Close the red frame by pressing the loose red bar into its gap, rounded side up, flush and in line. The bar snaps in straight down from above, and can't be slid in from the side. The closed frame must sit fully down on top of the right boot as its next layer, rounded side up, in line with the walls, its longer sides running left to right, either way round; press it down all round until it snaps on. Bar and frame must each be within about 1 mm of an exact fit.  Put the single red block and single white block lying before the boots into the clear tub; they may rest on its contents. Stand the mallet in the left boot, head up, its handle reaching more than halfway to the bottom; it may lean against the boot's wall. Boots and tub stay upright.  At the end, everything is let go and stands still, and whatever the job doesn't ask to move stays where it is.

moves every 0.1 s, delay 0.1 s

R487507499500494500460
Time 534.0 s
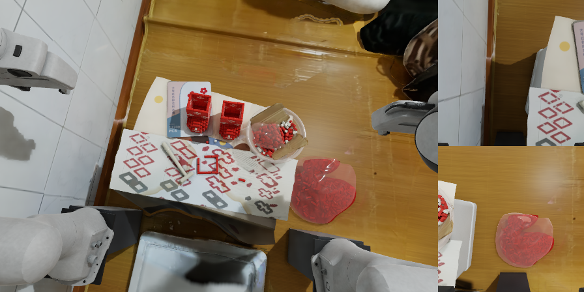C575 R598631289501600498599499489078e585544176 L399627316501600502600499491078e386544199

R474513497500488500460
R454524495500479500465
R439533493500473500487
R431539491500469501505
R429542490500468501500
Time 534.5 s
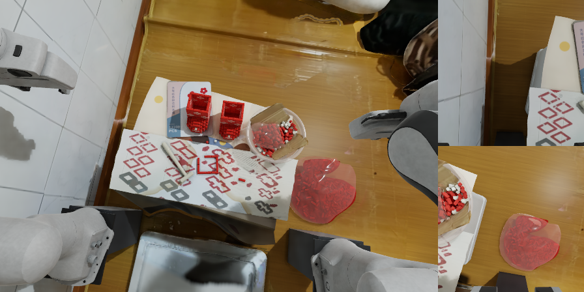C575 R583636288502600499599499513024e587543177 L399627316501600502600499491078e386544199

R430543491499467501500
R431543491499467501500
R431544492499467501500
R431544492498467501500
R431545492498468501500
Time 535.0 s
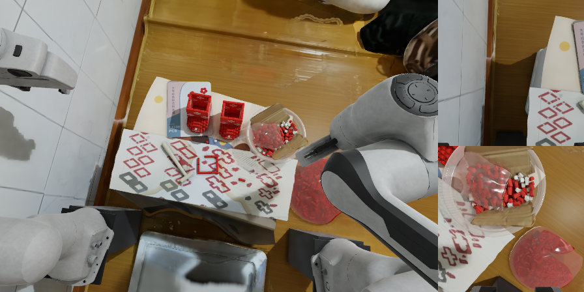C575 R557649285501600502585498553024e590540187 L399627316501600502600499491078e386544199

R430545493497468501500
R429544494497467500500
R427543496497467500500
R425544497497467500500
R426545498497467500500
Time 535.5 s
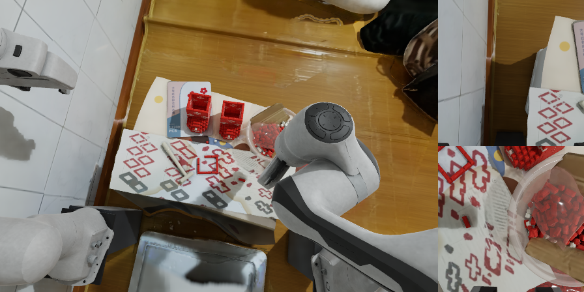C575 R534661282501600503559497580024e584537204 L399627316501600502600499491078e386544199

R426546498496467500500
R426548498496467500500
R426550498496467500500
R427553497497468500500
R434552498497472500500
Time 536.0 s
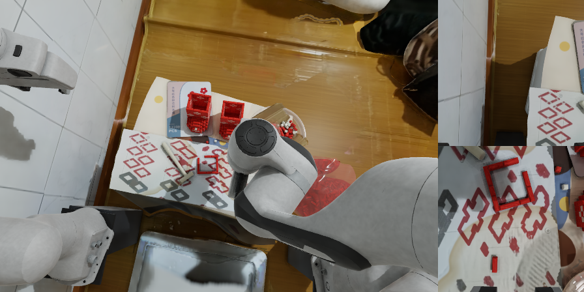C575 R506675280501600503517497598024e570542228 L399627316501600502600499491078e386544199

R441551498497475500500
R460538500497484500500
R476526503498491500500
R489516505499495500500
R495509505500497500500
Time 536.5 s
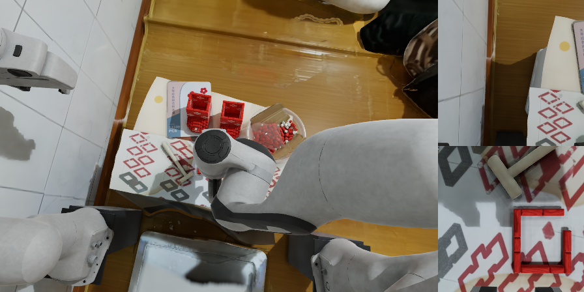C575 R492686278500600500498500600024e560549242 L399627316501600502600499491078e386544199

R497506504
R498506502
R498506501
R499505500
R499504500
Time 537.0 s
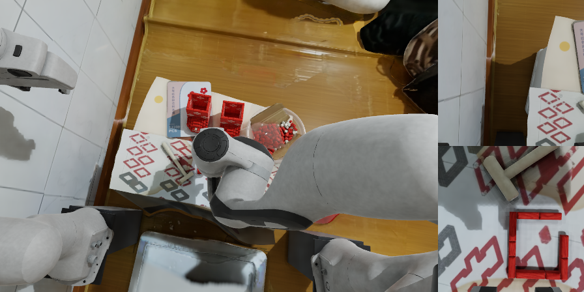C575 R492687279500600500496500600024e559550243 L399627316501600502600499491078e386544199

hold
hold
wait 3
R499501499
R497504499
R496506499
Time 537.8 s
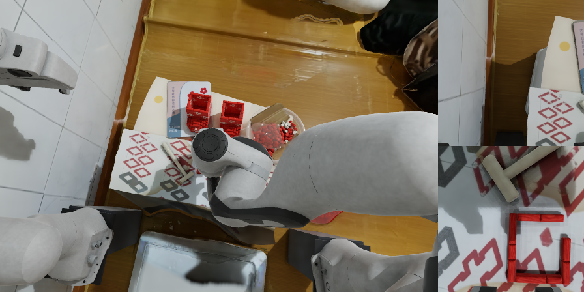C575 R491688279500600500495500600024e558551244 L399627316501600502600499491078e386544199

R495509499
R494510499
R494510499
R493510499499503500500
R493510499500503500500
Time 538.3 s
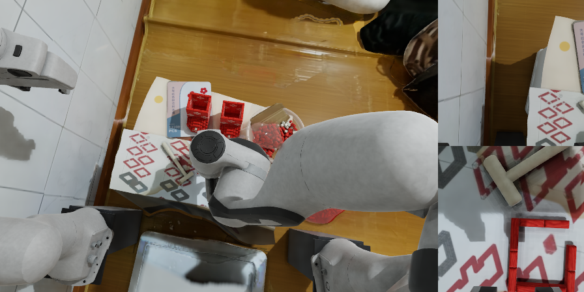C575 R490691279500600500494500600024e556553245 L399627316501600502600499491078e386544199

R494509499500503500500
R494509499500503500500
R494509499500503500500
R494510499500503500500
R495510500500503500500
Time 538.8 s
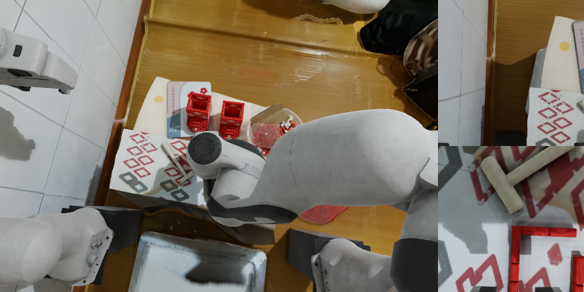C575 R488694278500600500494500600024e554555247 L399627316501600502600499491078e386544199

R495511499500503501500
R495511500500503501500
R494511499500503500500
R494510499500503500500
R495510499
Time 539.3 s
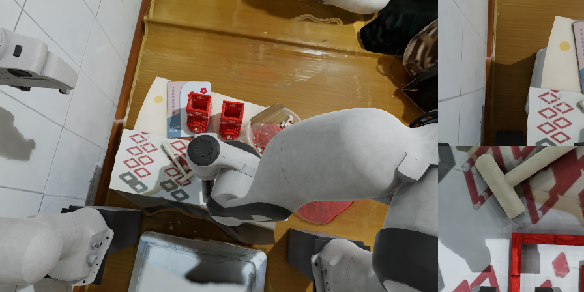C575 R487698278500600500495500600024e552558249 L399627316501600502600499491078e386544199

R496510500
R497509500
R498508500
R498507500
R498507500
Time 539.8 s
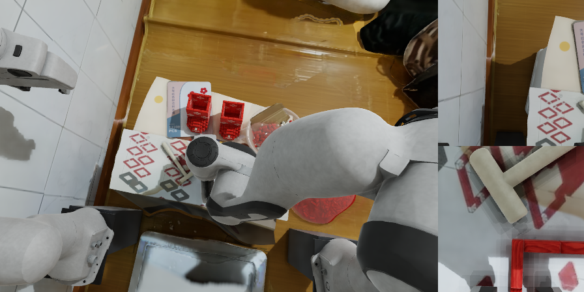C575 R487701278500600499495501600024e550560250 L399627316501600502600499491078e386544199

R498507500
R497507500
R497507500
R497507500
R500500500500500500500
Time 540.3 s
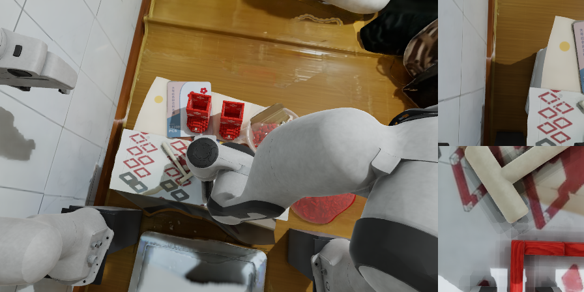C575 R487702278500600500495500600024e549560250 L399627316501600502600499491078e386544199

hold
R500499500
R501498500
hold
R501497500500502500500
R501497500500504500500
R500497500500504500500
R499497500500504500500
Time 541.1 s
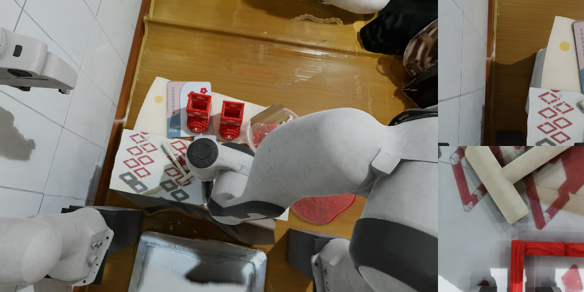C575 R487702278500600500495500600024e549560250 L399627316501600502600499491078e386544199

R499497500500503500500
R499497500500503500500
R499497500500503500500
R500497500500503500500
R500497499500503500500
R500497499
R500497499
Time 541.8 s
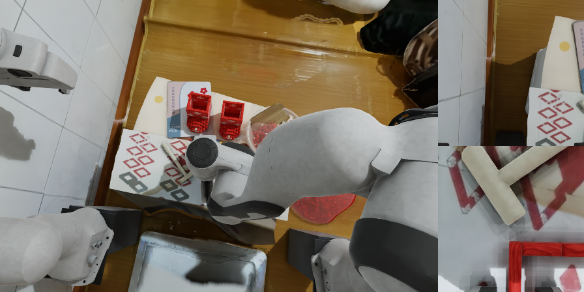C575 R486702279500600500497500600024e549560250 L399627316501600502600499491078e386544199

R500497499
R500497499
R500497499
R500498499
R501498499
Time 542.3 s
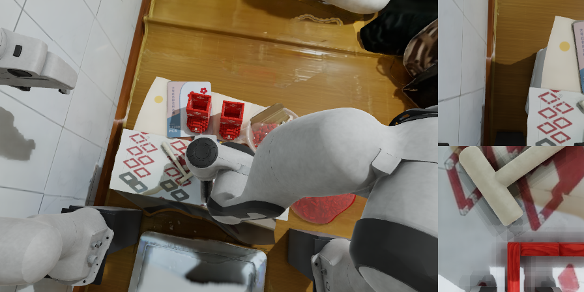C575 R486701279500600500498500600024e549560250 L399627316501600502600499491078e386544199

R501499498
R501499498
R502500498
R502500499
R502500499
R502500499
R502500499
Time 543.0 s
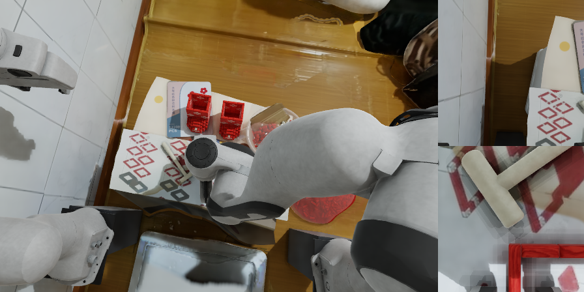C575 R486701278500600500498500600024e549560250 L399627316501600502600499491078e386544199

hold
hold
R501499500499500500476
R501499500499500500476
R501499500500500500490
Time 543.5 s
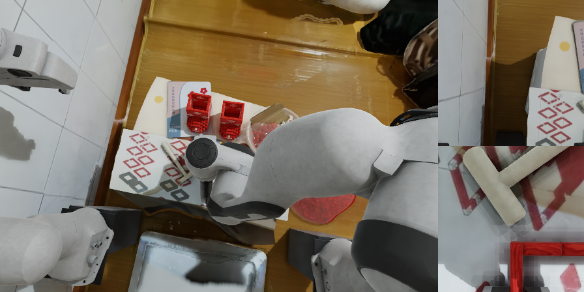C575 R486701278500600500498500600007e550560250 L399627316501600502600499491078e386544199

R500500500500500500493
R500500500500500500493
R500500500500500500493
R500492500500497500493
R501484500500495500493
R503484501500487500493
R505487502500481500493
R507493502500477500493
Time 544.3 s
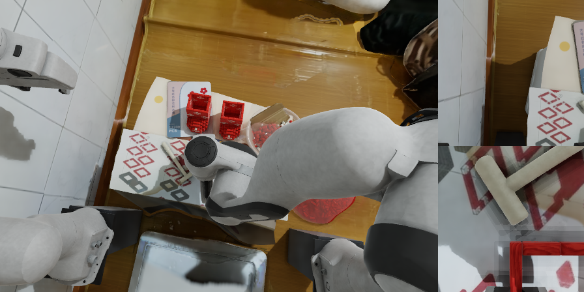C575 R486697278500600500489500599007e552558250 L399627316501600502600499491078e386544199

R508499502500476500493
R507504502500479500493
R505507502500482500493
R503510502501488500493
R500512502501492501493
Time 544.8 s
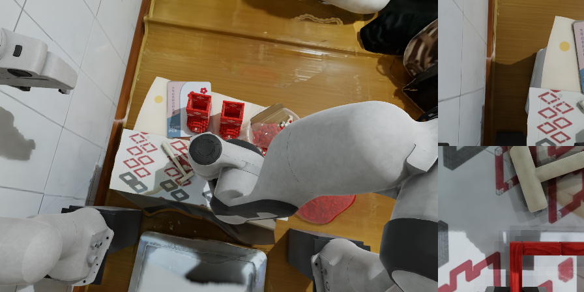C575 R489697278501600499468501595007e554557250 L399627316501600502600499491078e386544199

R498514501500495501493
R497516502500497501493
R497515503500497501493
R496513504501497502493
R495511505501498502493
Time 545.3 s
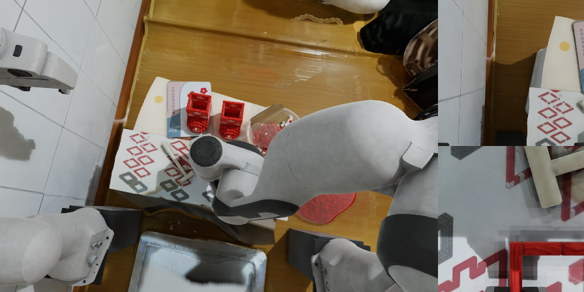C575 R490699277502600499466502594007e554558251 L399627316501600502600499491078e386544199

R495510506501498502493
R495510506501498502493
R495510506501498502493
R495509505
R495507504
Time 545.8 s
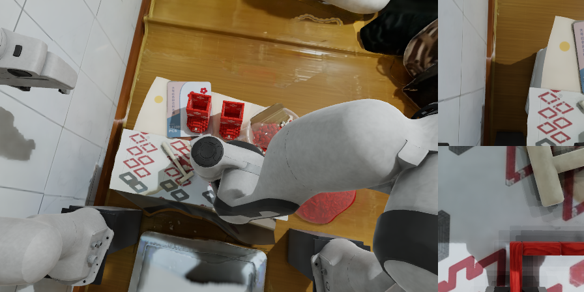C575 R490700278501600499464501593007e553559252 L399627316501600502600499491078e386544199

R495504502
R496501501
R498499500
hold
hold
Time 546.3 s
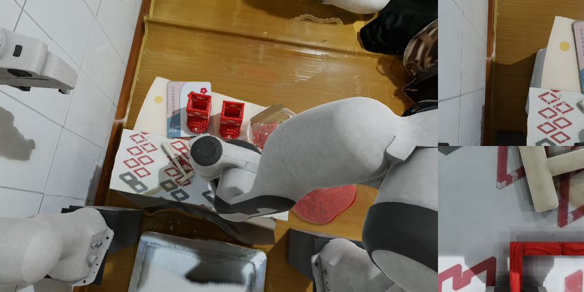C575 R488701279500600500463500593007e552560253 L399627316501600502600499491078e386544199

hold
hold
R501499500500501500519
R501499500500501500519
R501499500500501500517
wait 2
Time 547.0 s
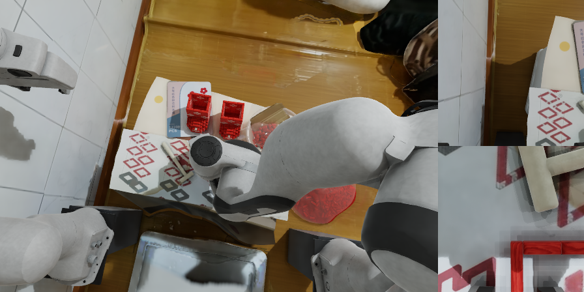C575 R489701279500600500464500593026e553559252 L399627316501600502600499491078e386544199

hold
R504487498500501499500
R506476498501502498500
R524469493503510491500
R543465487504518484500
R558465481504523479500
R566467477504526477500
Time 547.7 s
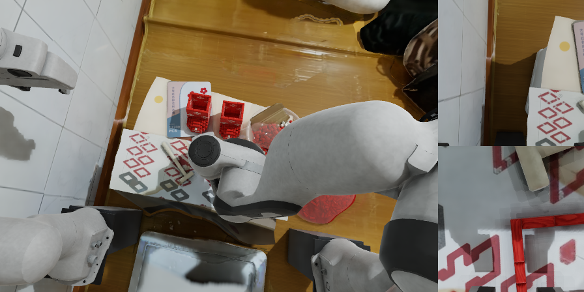C575 R496696278512599502477501597026e555555248 L399627316501600502600499491078e386544199

R563470478503524478500
R557474479502522480500
R539480484501515487500
R524486489500509493500
R513491491500505497500
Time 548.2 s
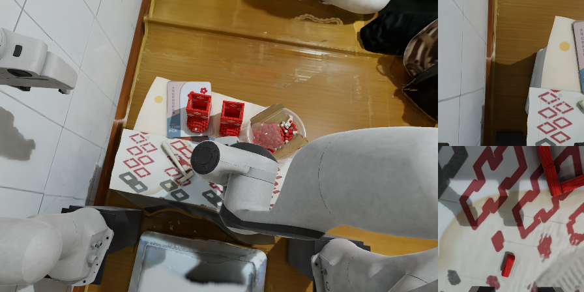C575 R512689274532595500501500600026e560548239 L399627316501600502600499491078e386544199

R509493493499503498500
R508494493
R507494493
R506494494
R504495496
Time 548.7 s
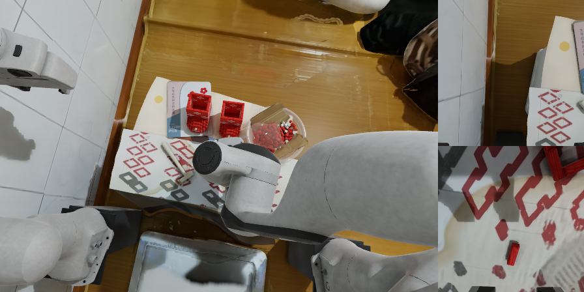C575 R514688272534594499504500600026e561547237 L399627316501600502600499491078e386544199

R502497498
hold
hold
hold
hold
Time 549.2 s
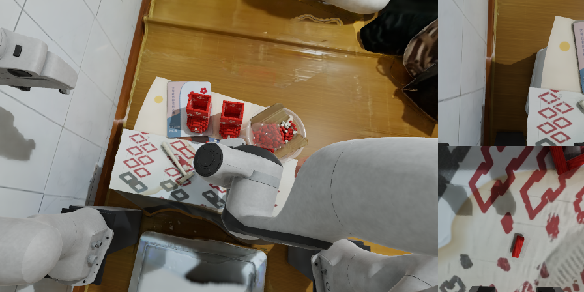C575 R515687272534594499503500600026e561546236 L399627316501600502600499491078e386544199

hold
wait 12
R498500501
R498500502
R501510502500499500500
R503519502
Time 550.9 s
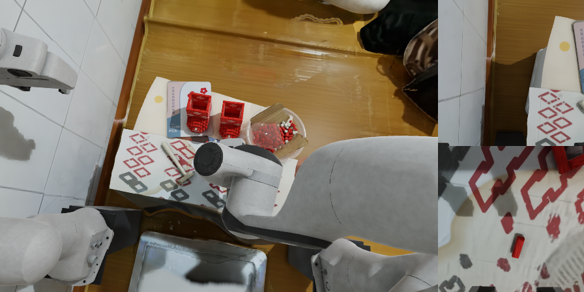C575 R515687272534594498503501600026e561547237 L399627316501600502600499491078e386544199

R504521503
R504523504501498500500
R503522505502498500500
R501518504503498501500
R500516503503499501500
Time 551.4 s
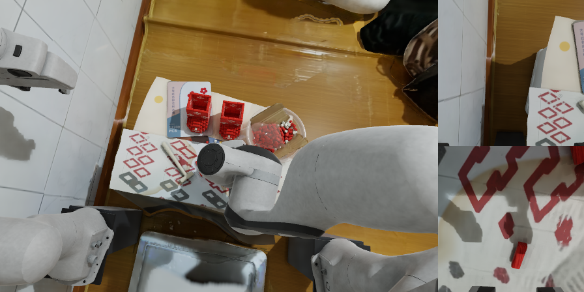C575 R517694272535594497501503600026e558550241 L399627316501600502600499491078e386544199

R499513502503499501500
R498511502
R498511502
R498511502
R498511502
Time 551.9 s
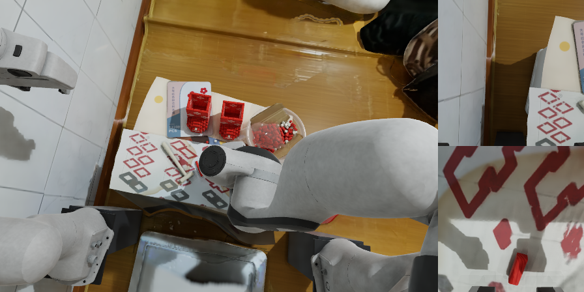C575 R517698272535594497501503600026e556552244 L399627316501600502600499491078e386544199

R498508502
R498506502
R498503502
R498502502
R498501502503500501500
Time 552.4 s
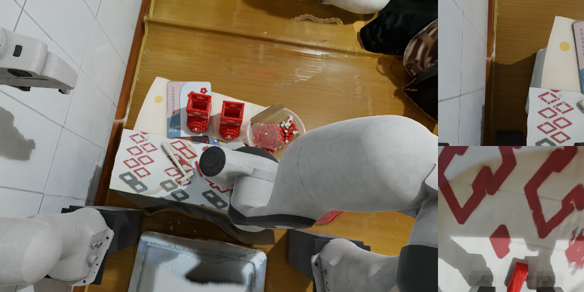C575 R517700272535594497501503600026e555553245 L399627316501600502600499491078e386544199

R498501501503500501500
hold
hold
hold
hold
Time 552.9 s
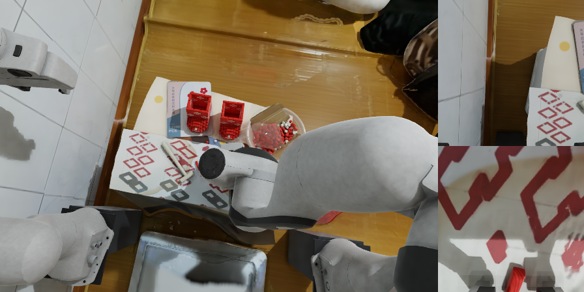C575 R516700272534594500501500600026e555553245 L399627316501600502600499491078e386544199

hold
hold
R502500498500500500494
R503500497500500500494
R503500497500500500487
R503500497500500500490
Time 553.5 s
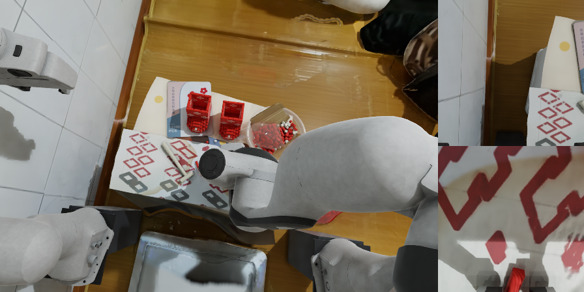C575 R516700272534594500501500600010e555553245 L399627316501600502600499491078e386544199

R503500497
R502500498
R502500498
R502500498
R502500498
R502500498
R502499498
R502499499
R501499499
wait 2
R497489502500499500494
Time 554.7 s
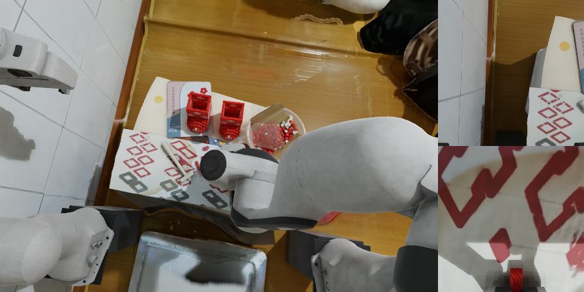C575 R517701272534594500501500600006e555553245 L399627316501600502600499491078e386544199

R493478505500498500494
R475478516500492500494
R458479526499487499494
R443484535499483499494
R434490540499481498494
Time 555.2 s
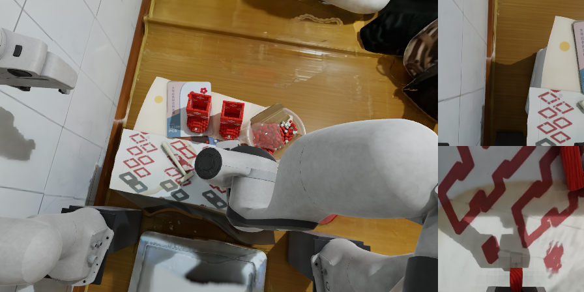C575 R510695277533594504491498600006e554553244 L399627316501600502600499491078e386544199

R431498542498480498494
R430504543498480497494
R436507540497482497494
R441508537497484497494
R458508527497489497494
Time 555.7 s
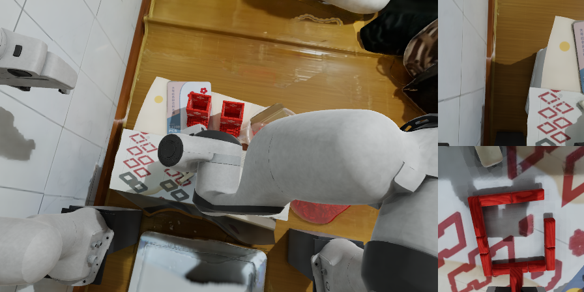C575 R489693289531594512469498595006e548559247 L399627316501600502600499491078e386544199

R472506519498494498494
R483504512498497498494
R489501508498498498494
R491499507498498498494
R491498507498498498494
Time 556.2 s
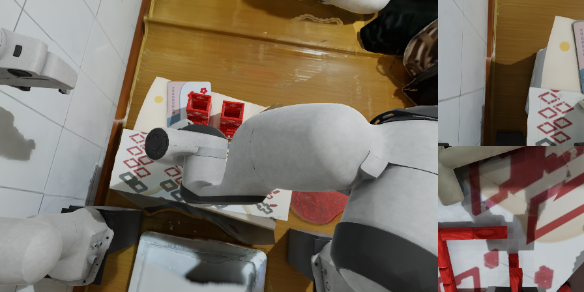C575 R484695292531594513465499594006e545564251 L399627316501600502600499491078e386544199

R492499506
R494500505
R497501503
hold
hold
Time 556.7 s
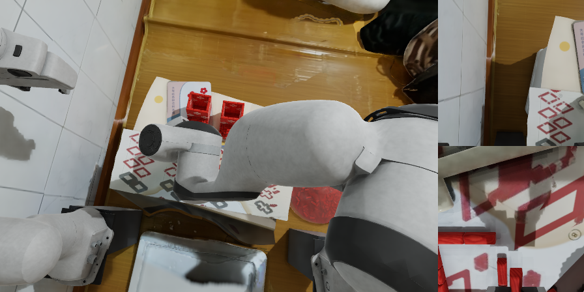C575 R482695294532594512463500593006e544565252 L399627316501600502600499491078e386544199

R501500498
R501499498
R501499498
R501499498
R501499499
R501499499
R501499499
R501499499
R501499499
R501499499
R501499499
R501499499
R501499499
R501499499
R497502492501499500494
R494506485501498500494
R494506486
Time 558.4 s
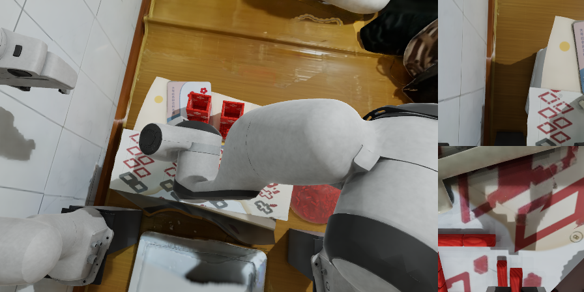C575 R481695293532594512463501593006e544565252 L399627316501600502600499491078e386544199

R495505490
R497504495
R498503500
R499503501
R499503501
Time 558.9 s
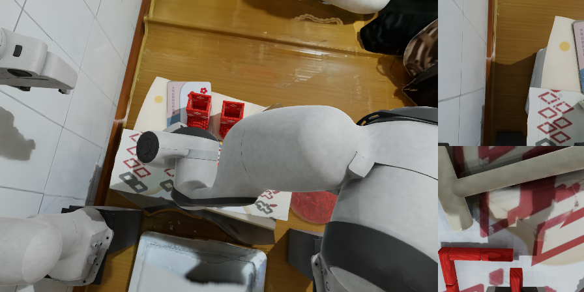C575 R480696290533594512462501593006e543565251 L399627316501600502600499491078e386544199

R499503501
R499503501
R499502501
R499502501
hold
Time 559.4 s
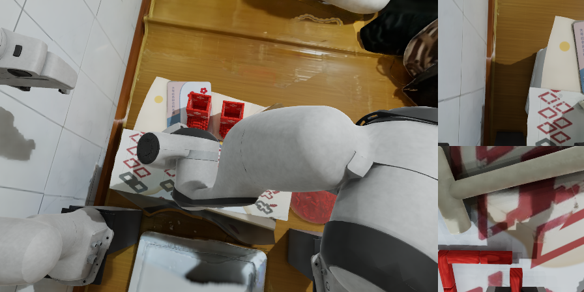C575 R480697290532594513462500593006e543566251 L399627316501600502600499491078e386544199

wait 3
R499502502
R499504502
R499507502
R499509502
R499509502
R499510502
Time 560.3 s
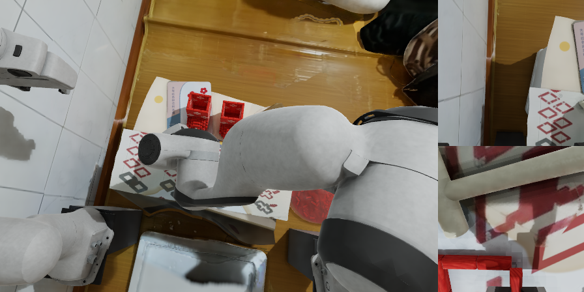C575 R480698290532594513462500592006e542567252 L399627316501600502600499491078e386544199

R498510502
R497510502
R497508502
R497507502
R497505503
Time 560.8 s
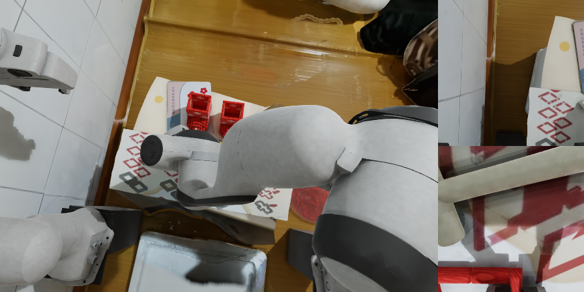C575 R481700290531594513462500592006e542568252 L399627316501600502600499491078e386544199

R497505503
R497505503
R497505503
R497504503
R497504502
R497504502
R498504502
R499502501
R501499500
R501499500500500499514
R501499500500500499510
R501499500500500499509
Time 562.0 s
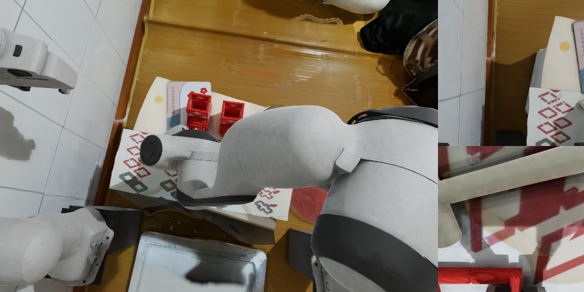C575 R480701290532594513462500593017e541568252 L399627316501600502600499491078e386544199

hold
R500498500
R499497500
R499497500
R500497500
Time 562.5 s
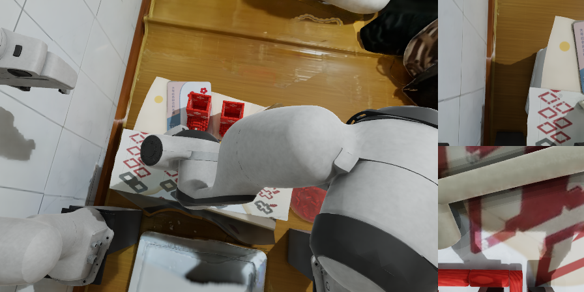C575 R480701290532594513462500592015e542568252 L399627316501600502600499491078e386544199

R504487499499500502500
R507477498498500505500
R517473494494500514500
R527471489489500523500
R536474485487499526540
